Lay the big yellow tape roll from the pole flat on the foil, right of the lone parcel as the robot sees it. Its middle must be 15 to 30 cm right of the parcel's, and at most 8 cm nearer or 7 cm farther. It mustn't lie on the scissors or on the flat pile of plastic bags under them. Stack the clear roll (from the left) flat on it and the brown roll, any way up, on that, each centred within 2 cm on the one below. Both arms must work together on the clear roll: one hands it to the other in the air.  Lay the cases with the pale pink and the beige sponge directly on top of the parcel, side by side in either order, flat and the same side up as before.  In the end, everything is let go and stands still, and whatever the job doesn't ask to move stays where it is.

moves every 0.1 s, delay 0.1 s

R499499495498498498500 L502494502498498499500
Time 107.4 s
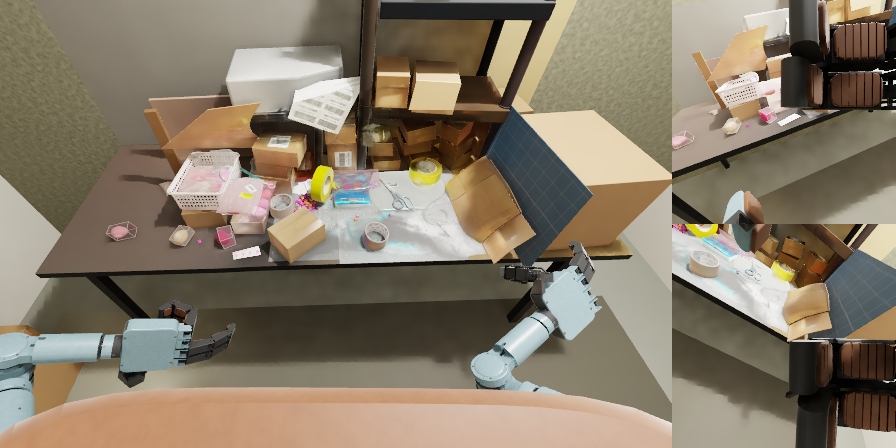C549 R612659350474569567404487477145e605627253 L411678327467544584594510532147e395632245 E500547

R499498490497496496500 L504488505496496499495
R498496479494491493500 L510474511491492497489
R495495469490486489500 L514462515486489495493
R495494459488483486492 L518450520485486494490
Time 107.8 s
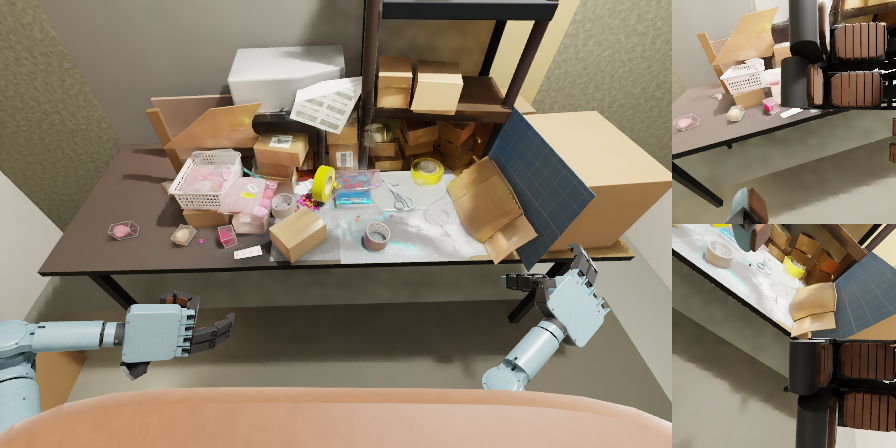C549 R610658344475577559405493468145e613627246 L414671329460557572591512541135e398632249 E500547

R494494453486480485492 L521444522482483493491
R493494450485479484494 L522441524482483493489
R493495449485480484500 L522441524483483494492
R493496448485480484495 L519447521485485495490
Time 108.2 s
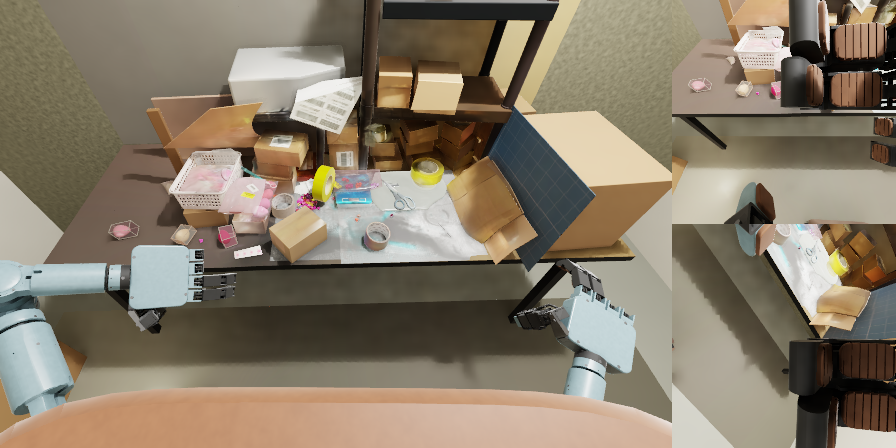C549 R607656326480591536416503446134e631623232 L421652335453577543581517557116e407628264 E500547

R493496447485480484500 L517453519487488495494
R493496447485480484495 L512468513491492496500
R493496446485479484500 L507480509496496498500
R495497452487482486500 L503491504
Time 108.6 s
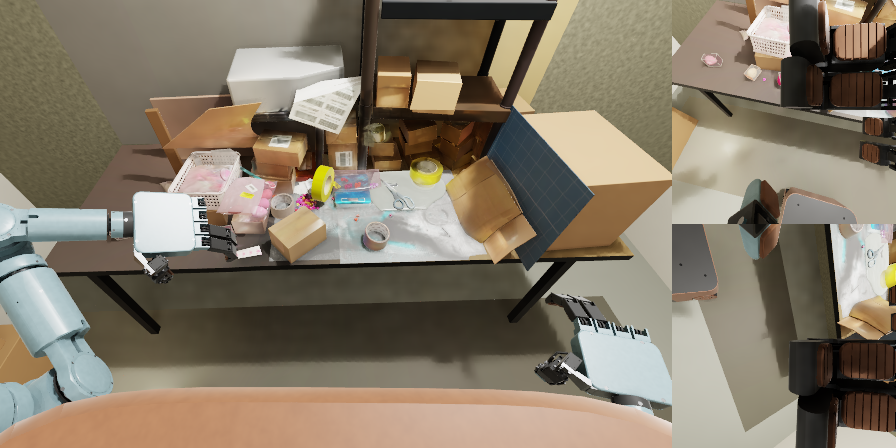C549 R603654304496599510437505422124e648609221 L428633342454587516569525568103e413618280 E500547

R496498458489485488500 L500497502
R497499471492489492496 L500499501
R499499482495493495500
R500499492498497497500
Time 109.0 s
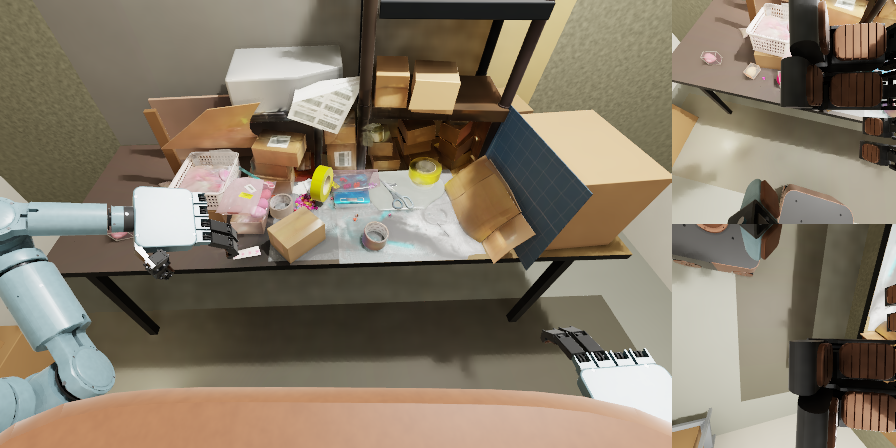C549 R601654286514599493458500409118e657597217 L429631343454588513569525568103e414617281 E500547

R500500498
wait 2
B505502501
B509504502
B514506503
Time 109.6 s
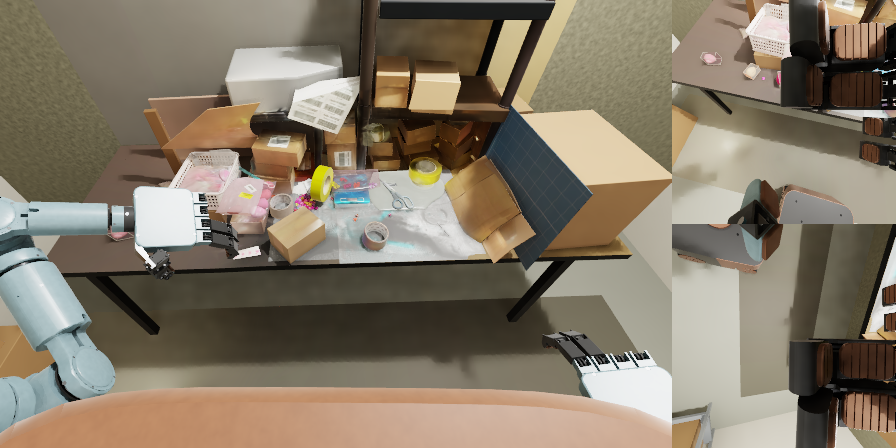C549 R601654285516599493459500409117e658596218 L429631343454588513569525568103e414617282 E500547

B517507503
B518508503
B518508503
B518508502
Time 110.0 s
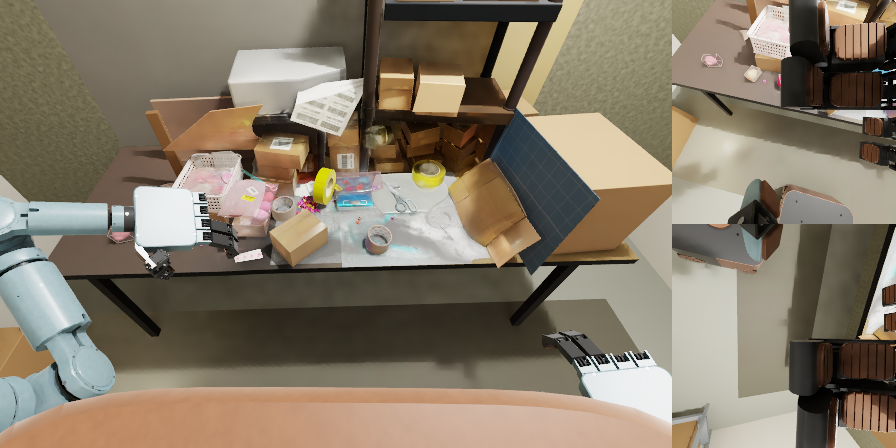C549 R599652284516599493459500409117e656594217 L427629342454588513569525568103e412615281 E500547

B518508502
B518508502
B518508503
B518508503
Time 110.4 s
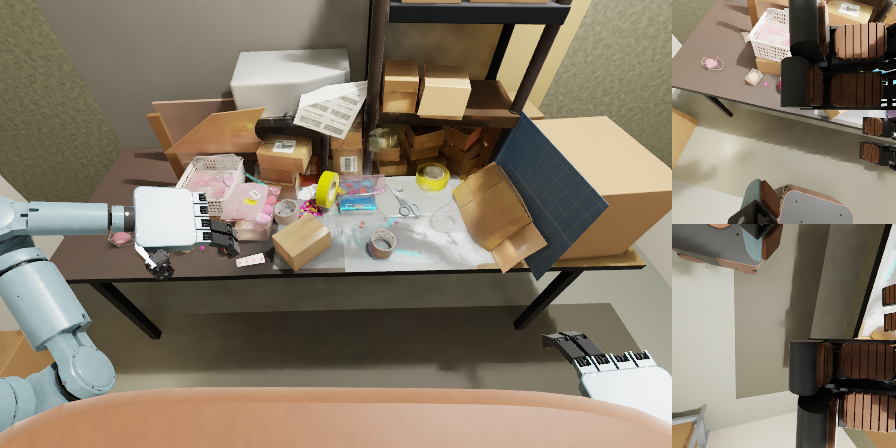C549 R600652285516599493460500408117e657594218 L428629342454588513569525568103e413615281 E500547

B518508503
B518508503
B518508502
B518508502
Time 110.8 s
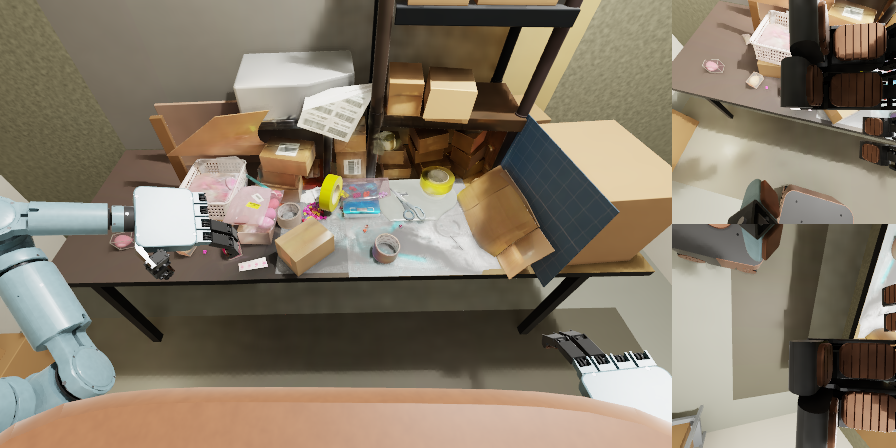C549 R599652286516599493460500408117e656595219 L426630342454588513568525569103e412615281 E500547

B518508502
B518508503
B518508503
B518508503
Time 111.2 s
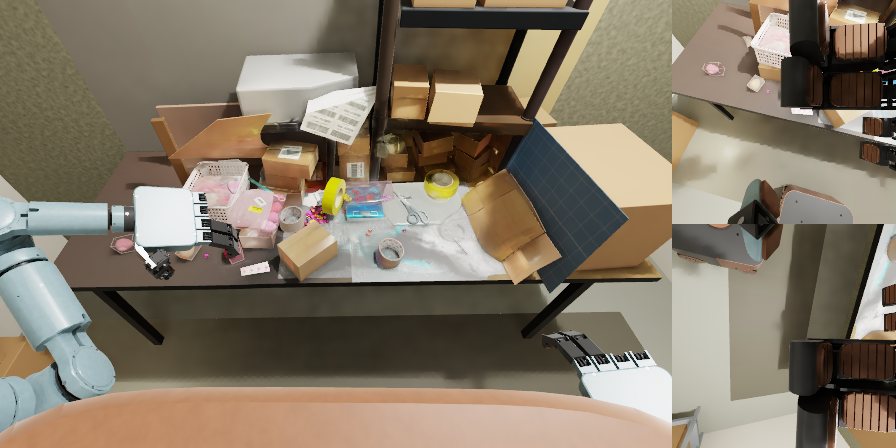C548 R600648289516599493460500409117e656591221 L427626346454588513569525568103e412611285 E500547

B518508503
B518508502
B518508502
B518508502
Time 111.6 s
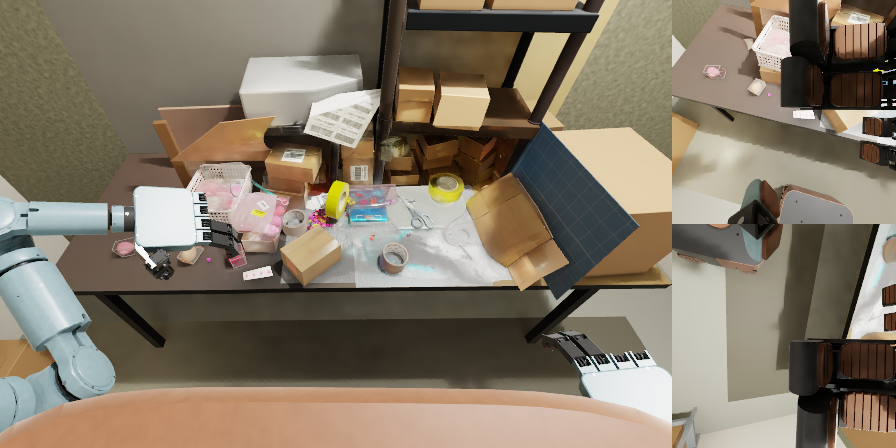C548 R594651290516599493460500409117e651593222 L422628348454588513569525568103e407614286 E500547

B518508503
B518508503
B517508503
B517508503
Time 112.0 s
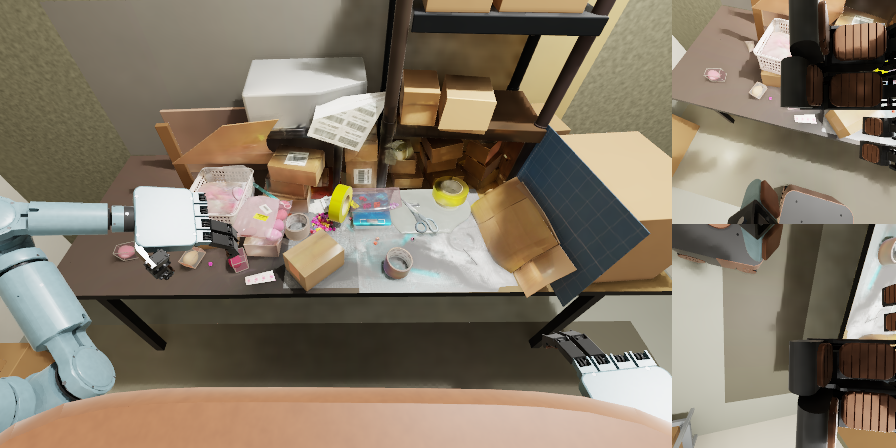C548 R597648289516599493459500409117e653590221 L425625347454588513569525568103e410611286 E500547

B517508502
B518508502
B518508502
B518508503
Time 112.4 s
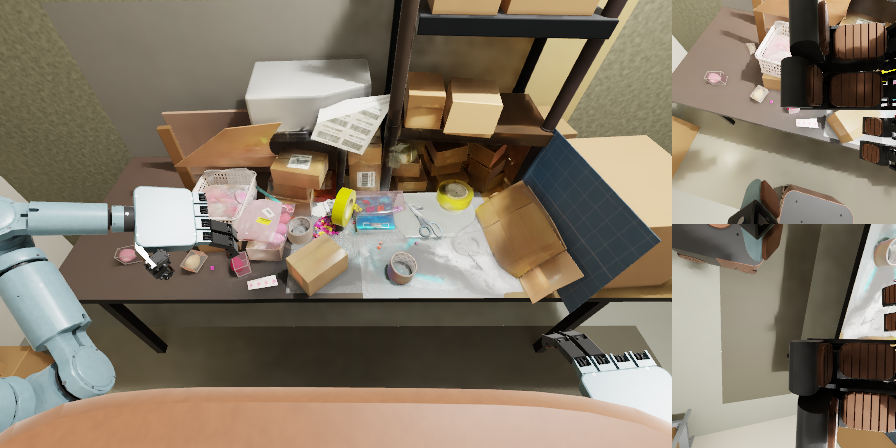C549 R596651283516599493459500409117e653594214 L425629342454588514569525567103e409614280 E500547

B518508503
B518508503
B518508503
B518508502
